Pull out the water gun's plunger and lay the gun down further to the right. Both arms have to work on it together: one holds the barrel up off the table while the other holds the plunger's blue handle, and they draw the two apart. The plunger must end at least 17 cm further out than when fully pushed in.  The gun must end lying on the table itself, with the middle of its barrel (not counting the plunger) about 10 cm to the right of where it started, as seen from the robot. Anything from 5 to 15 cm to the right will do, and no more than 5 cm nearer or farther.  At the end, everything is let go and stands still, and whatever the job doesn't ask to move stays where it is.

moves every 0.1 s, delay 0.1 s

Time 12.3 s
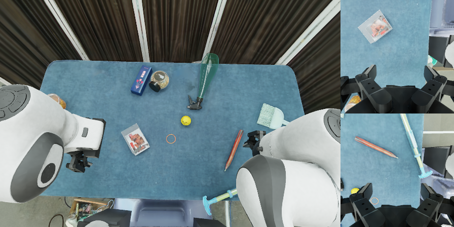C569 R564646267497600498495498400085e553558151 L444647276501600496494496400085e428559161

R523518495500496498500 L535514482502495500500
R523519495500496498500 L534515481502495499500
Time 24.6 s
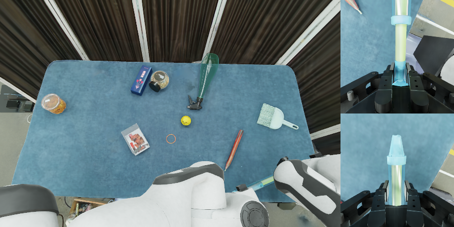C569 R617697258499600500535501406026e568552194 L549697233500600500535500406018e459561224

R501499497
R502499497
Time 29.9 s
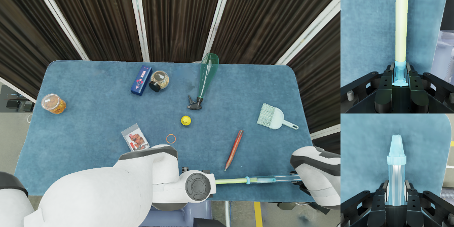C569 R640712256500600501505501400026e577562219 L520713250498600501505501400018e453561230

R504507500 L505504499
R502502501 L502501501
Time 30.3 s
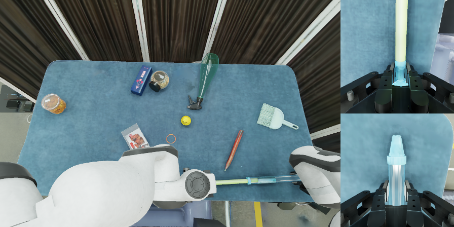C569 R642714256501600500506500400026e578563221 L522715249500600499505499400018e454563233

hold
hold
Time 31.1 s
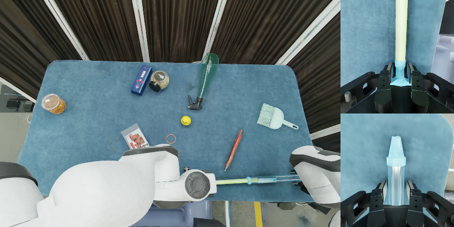C569 R643714256502600500506500400042e579563222 L522715250500600500506500400032e454563233

R495499500500500501512 L500499498500501500516
R495498501 L500499497500501500505
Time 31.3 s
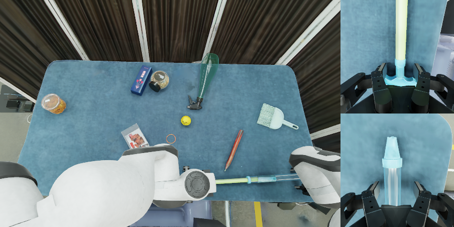C569 R643714256502600500505500400060e579564222 L521715250500600500506500400051e454563233

R495498501 L500499498
R496498501 L500499498
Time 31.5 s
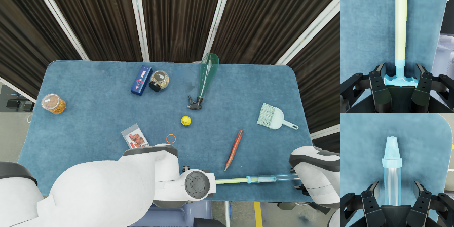C569 R643714256502600500505500400060e579564222 L522715250500600500506500400054e454563233

R496498501
R496497500
R497497500
R497497500
R497497500
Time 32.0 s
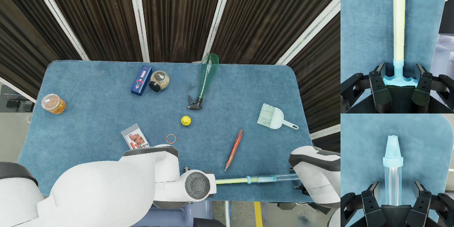C569 R642714256501600500506500400060e579564222 L522715249500600500505500400054e454563233

R497492500 L499494501
R498486500 L499488501
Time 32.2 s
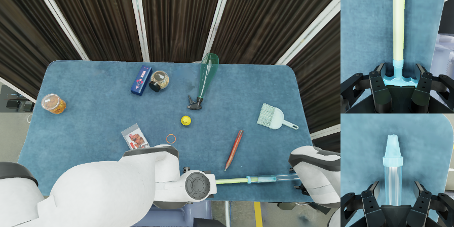C569 R642714256501600500506500400060e579563222 L522715249500600499505499400054e454563233

R498473500 L499474501
R499462498 L496461503
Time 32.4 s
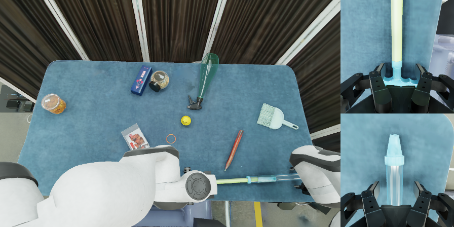C569 R642713257500600501506501400060e578563221 L523714248501600499505498400054e454562233

R499451497 L492449506
R497444496 L487442508503500503500
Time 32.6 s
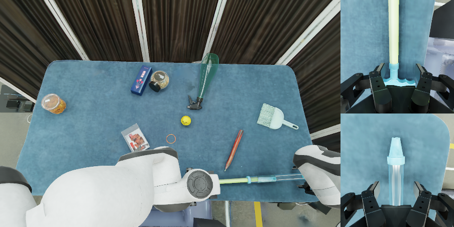C569 R643708257500600500506500400060e576560217 L525709247503600496505495400054e452560229

R495448495500500500525 L483446509505500504531
R494454494500500500525 L481453508506501505531
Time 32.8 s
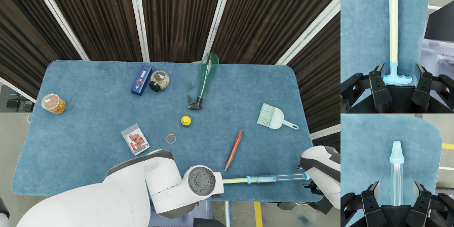C569 R643700258500600500506500400061e574557211 L526701247504600494506494400054e449557221

R495468493500500500523 L482465507506500505530
R496478493499500499510 L485474505505500504519
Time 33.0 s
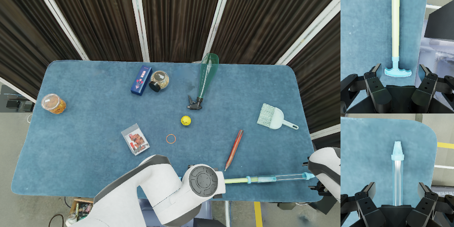C569 R643693258499600501505501400079e572555203 L525695248503600496505496400071e449554209

R498490493 L490484502503500503507
R499497493498500498500 L493491499
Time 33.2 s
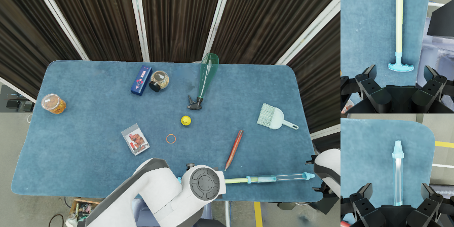C569 R642689258499600502505502400085e571554199 L523691250501600499505499400085e449553201

R500501494497500498500 L494495497
R500502494497500498500 L495497497
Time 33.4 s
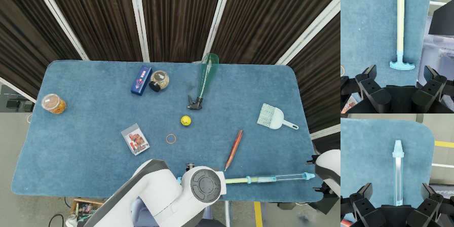C569 R642688258499600503505503400085e571553198 L523690250501600500505500400085e449553199

R501502494497500498500 L495497497
R501502494498500498500 L495497497
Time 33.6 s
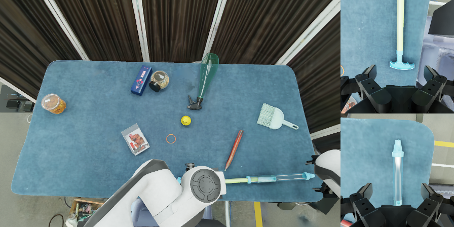C569 R642688257499600502505502400085e571553198 L523690250501600500505500400085e449553199

R501501495 L496497498
R501501497 L497496500
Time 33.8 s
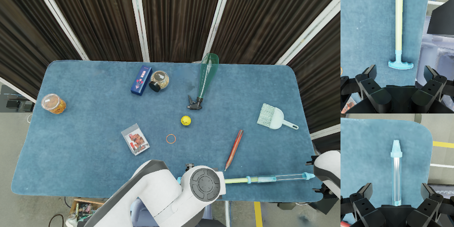C569 R642689257500600501505501400085e571553198 L522690249500600498505498400085e449553199

L498497501
L498498501
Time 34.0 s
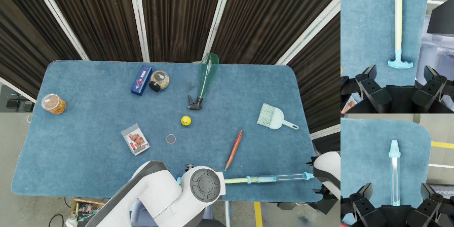C569 R642689256500600500505500400085e571553198 L522690249500600499505499400085e448553197

hold
hold
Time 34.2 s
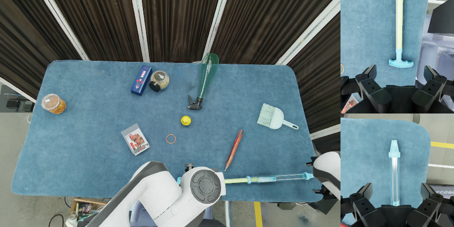C569 R642689256500600500505500400085e571553198 L522689249500600500505500400085e448553196

hold
hold
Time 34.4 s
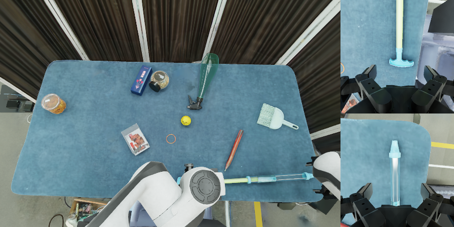C569 R642689256500600500505500400085e571553198 L521689249499600500505500400085e448553196

L501501499
L502501499
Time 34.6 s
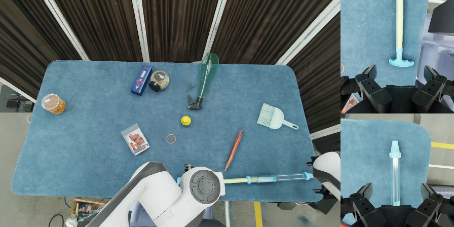C569 R642689256501600501505501400085e571553197 L521689249499600500505500400085e448553196

L502501499
L502501499
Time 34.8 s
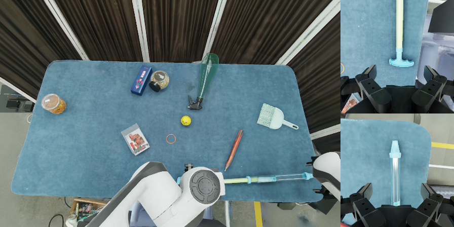C569 R642689256501600501505501400085e571553197 L521689249499600500505500400085e448553196

L502501499
L502501499
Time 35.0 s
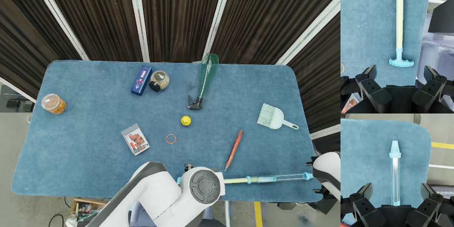C569 R642689256501600501505501400085e571553197 L521689249499600500505500400085e448553196

L502501499
L502501499
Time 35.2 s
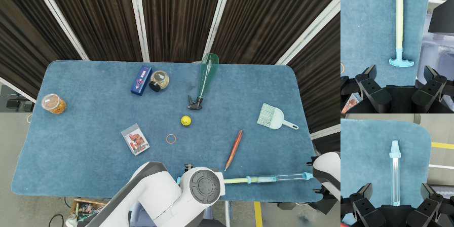C569 R642689256501600501505501400085e571553197 L521689249499600500505500400085e448553196

L502501499
L502501499
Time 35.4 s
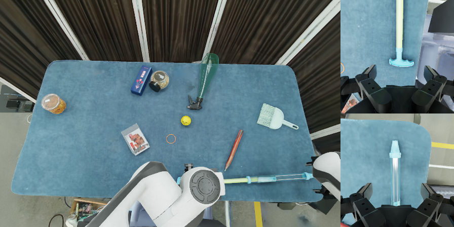C569 R642689256501600501505501400085e571553197 L521689249499600500505500400085e448553196

hold
hold
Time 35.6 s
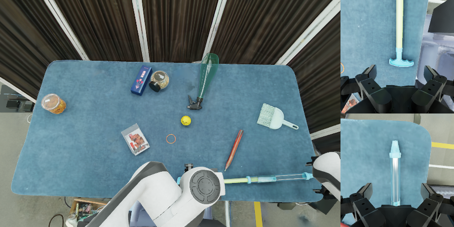C569 R642689256501600501505501400085e571553197 L521689249499600500505500400085e448553196

hold
hold
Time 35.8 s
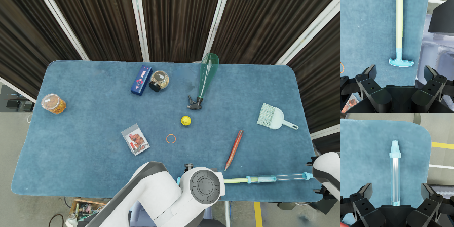C569 R642689256501600501505501400085e571553197 L521689249499600500505500400085e448553196

done
